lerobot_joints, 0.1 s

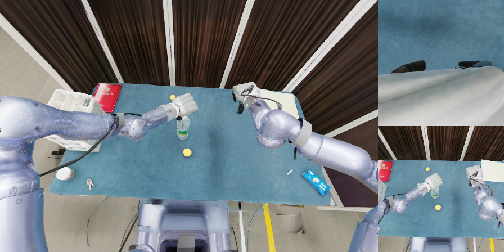R joints 61 -68 51 -95 31 59 -117, 533 -180 278, -1 3 -100, 99 14 -1, 53, tips -3 89 122, -14 132 142, -18 79 85, -37 77 79, -49 76 65. L joints -89 -68 -7 -89 20 23 61, 502 43 214, -7 -6 -100, 72 -70 0, 29, tips 11 91 115, 32 118 140, 28 79 84, 40 80 69, 58 77 63. Camera 150 15 794, 46 0 -89, 8 -100 4
{"right_j1.pos": 60.8, "right_j2.pos": -68.0, "right_j3.pos": 50.6, "right_j4.pos": -95.4, "right_j5.pos": 31.0, "right_j6.pos": 58.8, "right_j7.pos": -117.2, "right_grip.pos": 51, "right_thumb_x.pos": -2.7, "right_thumb_y.pos": 88.6, "right_thumb_z.pos": 121.6, "right_index_x.pos": -14.3, "right_index_y.pos": 131.9, "right_index_z.pos": 142.4, "right_middle_x.pos": -18.4, "right_middle_y.pos": 79.1, "right_middle_z.pos": 85.3, "right_ring_x.pos": -36.9, "right_ring_y.pos": 77.0, "right_ring_z.pos": 79.0, "right_little_x.pos": -48.6, "right_little_y.pos": 75.8, "right_little_z.pos": 65.0, "left_j1.pos": -89.3, "left_j2.pos": -68.0, "left_j3.pos": -7.1, "left_j4.pos": -88.6, "left_j5.pos": 19.5, "left_j6.pos": 22.8, "left_j7.pos": 60.8, "left_grip.pos": 28, "left_thumb_x.pos": 11.3, "left_thumb_y.pos": 90.8, "left_thumb_z.pos": 114.7, "left_index_x.pos": 31.9, "left_index_y.pos": 118.2, "left_index_z.pos": 140.4, "left_middle_x.pos": 27.6, "left_middle_y.pos": 79.1, "left_middle_z.pos": 83.6, "left_ring_x.pos": 39.8, "left_ring_y.pos": 79.6, "left_ring_z.pos": 68.8, "left_little_x.pos": 58.1, "left_little_y.pos": 77.1, "left_little_z.pos": 63.3}

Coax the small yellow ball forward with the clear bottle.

{"right_j1.pos": 60.8, "right_j2.pos": -68.0, "right_j3.pos": 50.6, "right_j4.pos": -95.4, "right_j5.pos": 31.0, "right_j6.pos": 58.8, "right_j7.pos": -117.2, "right_grip.pos": 57, "right_thumb_x.pos": -2.7, "right_thumb_y.pos": 88.7, "right_thumb_z.pos": 121.4, "right_index_x.pos": -14.3, "right_index_y.pos": 131.7, "right_index_z.pos": 142.4, "right_middle_x.pos": -18.4, "right_middle_y.pos": 79.1, "right_middle_z.pos": 85.2, "right_ring_x.pos": -36.9, "right_ring_y.pos": 77.0, "right_ring_z.pos": 79.0, "right_little_x.pos": -48.6, "right_little_y.pos": 75.8, "right_little_z.pos": 64.9, "left_j1.pos": -89.5, "left_j2.pos": -67.7, "left_j3.pos": -7.1, "left_j4.pos": -88.7, "left_j5.pos": 19.4, "left_j6.pos": 22.7, "left_j7.pos": 60.8, "left_grip.pos": 0, "left_thumb_x.pos": 11.5, "left_thumb_y.pos": 90.6, "left_thumb_z.pos": 115.0, "left_index_x.pos": 31.9, "left_index_y.pos": 118.2, "left_index_z.pos": 140.4, "left_middle_x.pos": 27.6, "left_middle_y.pos": 79.1, "left_middle_z.pos": 83.6, "left_ring_x.pos": 39.8, "left_ring_y.pos": 79.6, "left_ring_z.pos": 68.8, "left_little_x.pos": 58.1, "left_little_y.pos": 77.1, "left_little_z.pos": 63.3}
